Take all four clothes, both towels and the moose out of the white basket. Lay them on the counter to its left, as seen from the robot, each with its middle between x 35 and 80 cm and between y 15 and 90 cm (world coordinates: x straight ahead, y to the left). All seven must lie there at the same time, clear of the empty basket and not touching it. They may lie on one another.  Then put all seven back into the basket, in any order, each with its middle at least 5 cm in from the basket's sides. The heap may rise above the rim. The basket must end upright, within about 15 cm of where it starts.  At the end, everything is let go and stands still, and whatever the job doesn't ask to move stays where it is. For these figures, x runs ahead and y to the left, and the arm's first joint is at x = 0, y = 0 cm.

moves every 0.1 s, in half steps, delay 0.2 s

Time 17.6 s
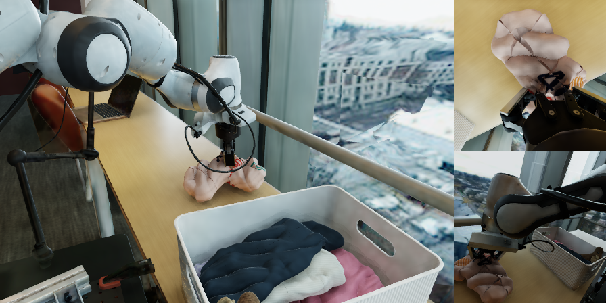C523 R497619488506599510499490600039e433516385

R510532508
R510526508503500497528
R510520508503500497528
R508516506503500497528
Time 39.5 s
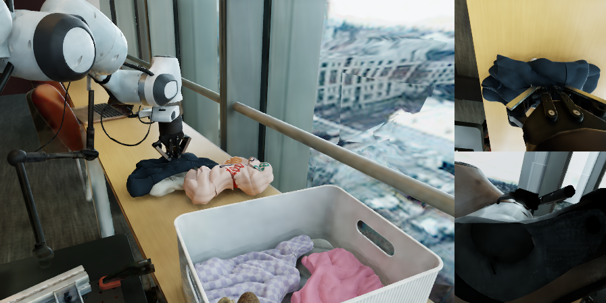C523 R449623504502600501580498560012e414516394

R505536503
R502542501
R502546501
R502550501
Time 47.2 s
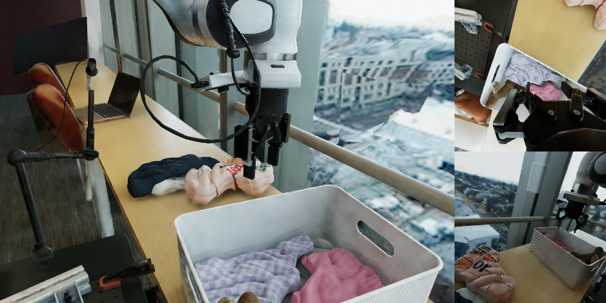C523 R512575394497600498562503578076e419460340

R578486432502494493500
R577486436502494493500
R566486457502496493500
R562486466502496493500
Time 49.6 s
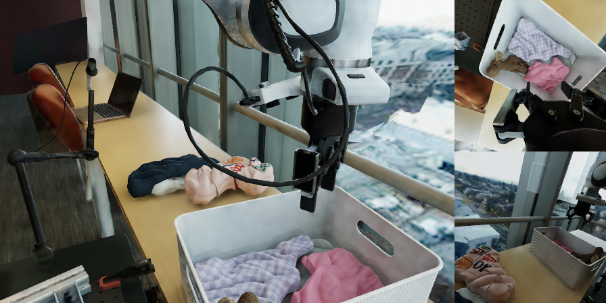C523 R532573367500600500558500582076e425462335

R496496499
R494498499
R492498500
R492498500
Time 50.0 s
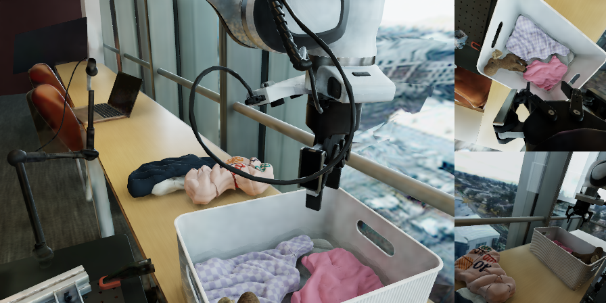C523 R533573367500600500558500582076e426462336

R492498500
R494498499
R494498499
R496498499
R496498499
R477502491485506496486
R459504483471514493486
R442508475456520488489
R434508475451524485500
R433506471449524484500
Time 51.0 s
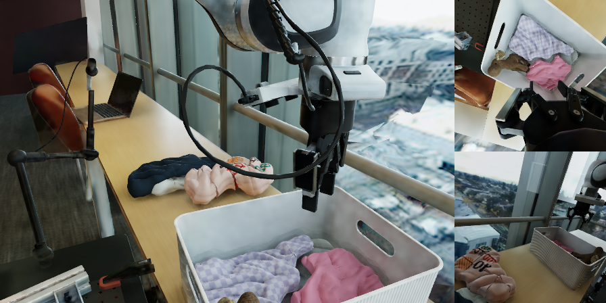C523 R531574366501600493560505580062e425462336

R437504468448526482500
R440504465448526482500
R444504464450526479500
R446504466450524479500
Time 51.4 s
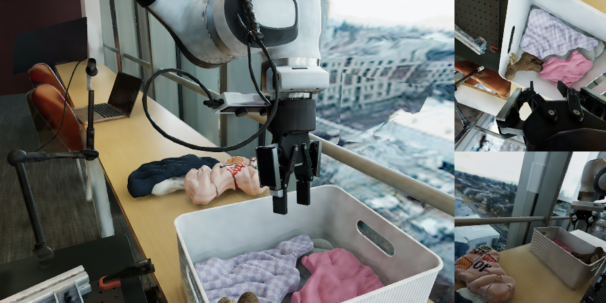C523 R520575363504595468569521569061e420460339

R453502468452522481500
R470500477463516482500
R481502482467514483500
R490504484471512484500
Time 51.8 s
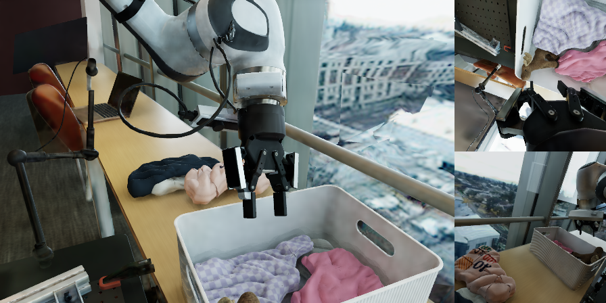C523 R509576358504584446578531554061e417460342

R494504483474510486500
R497506488476508487500
R500504490478508487500
R502504491479506489500
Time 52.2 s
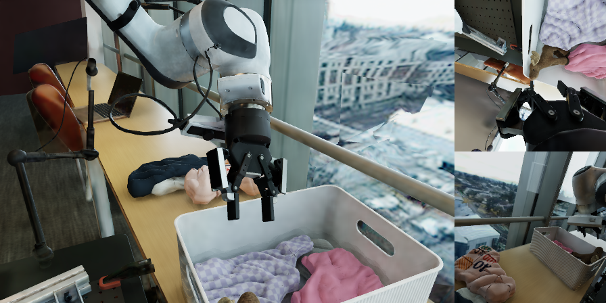C523 R504576356503576436583534544061e417460344

R502504493479506489500
R505504495479504489500
R512502499483502490500
R517500502487500491500
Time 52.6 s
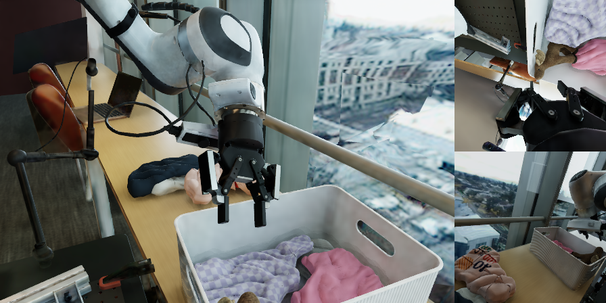C523 R501577354501571429585536538061e417461346

R524500504491498490500
R526498504494498491500
R526498504494498491500
R526498506494498491500
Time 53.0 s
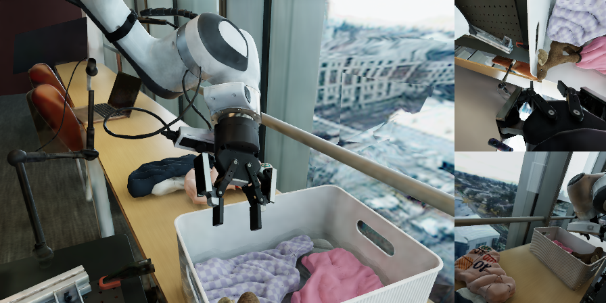C523 R499577354501568427586537535061e418462348

R522500505494498493500
R514502505
R507502504
hold
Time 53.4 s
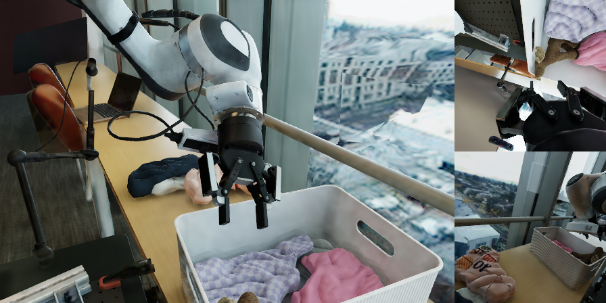C523 R502577354504566425587535535061e418463349

hold
hold
R498498499
hold
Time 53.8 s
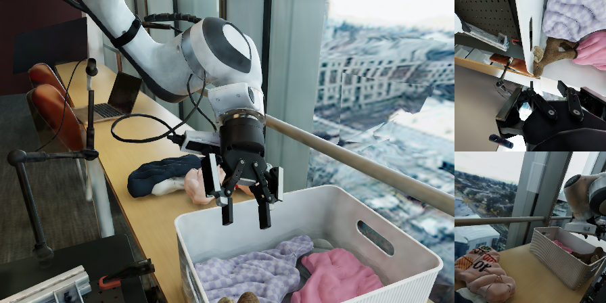C523 R503577354504565424587534535061e419464350

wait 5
R496518474
R494536452
R494554432
R496568423
R497572420
R498570426506500499500
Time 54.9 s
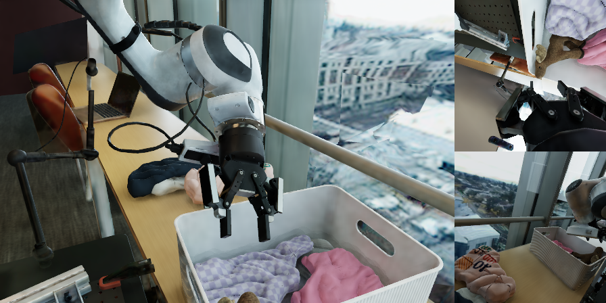C523 R502581348503564423587536534061e420464349

R500568432506500499500
R502564442
R506560447
R507550461
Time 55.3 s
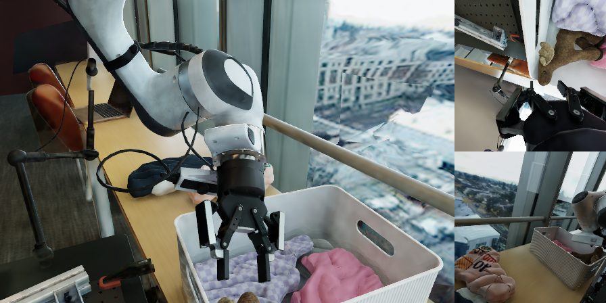C523 R502589337503565424587536534061e422464347

R506540474
R507528486503498497460
R507520494503498497460
R508516498503498497460
